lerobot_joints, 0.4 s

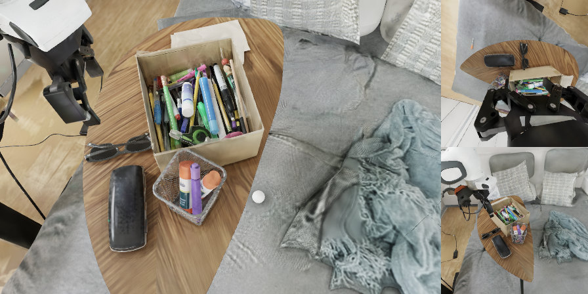R joints -4 4 17 -106 -4 116 -4, 595 123 202, 15 -1 -99, -32 95 -6, 88. Camera 846 -137 648, -10 44 -89, 98 21 0
{"j1.pos": -3.9, "j2.pos": 3.6, "j3.pos": 16.8, "j4.pos": -106.0, "j5.pos": -3.6, "j6.pos": 115.8, "j7.pos": -3.6, "grip.pos": 100}

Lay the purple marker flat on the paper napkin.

{"j1.pos": -5.1, "j2.pos": 12.6, "j3.pos": 16.6, "j4.pos": -95.0, "j5.pos": -3.5, "j6.pos": 117.6, "j7.pos": -12.5, "grip.pos": 100}
